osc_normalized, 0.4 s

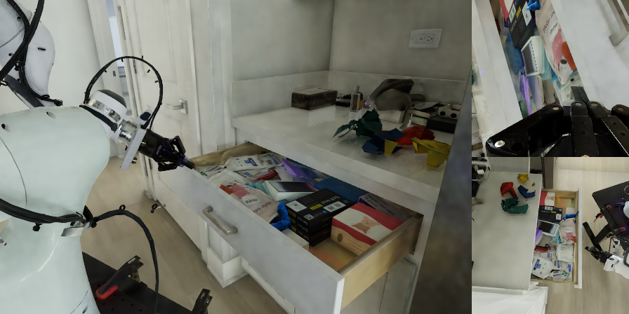R 515 152 -36, 37 -77 -53, -22 48 -85, 0. Camera -122 -368 316, 81 45 -38, 48 -88 -3

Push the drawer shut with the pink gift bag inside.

[-0.056, 0.011, -0.255, -0.041, -0.015, 0.097, 1.00]
